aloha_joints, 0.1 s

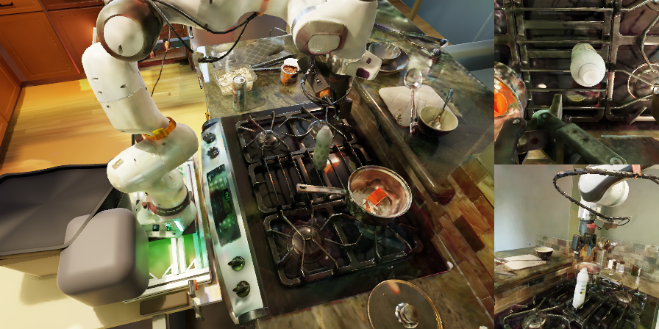R joints -60 -21 59 -118 19 110 -10, 521 57 487, 6 1 -100, -3 100 1, 88. Camera 144 -530 1105, 12 58 -80, 98 -20 0
[-1.050, -0.359, 1.031, -2.055, 0.330, 1.918, -0.175, 1.00]

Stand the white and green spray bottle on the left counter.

[-1.035, -0.384, 1.029, -2.182, 0.366, 2.050, -0.214, 1.00]
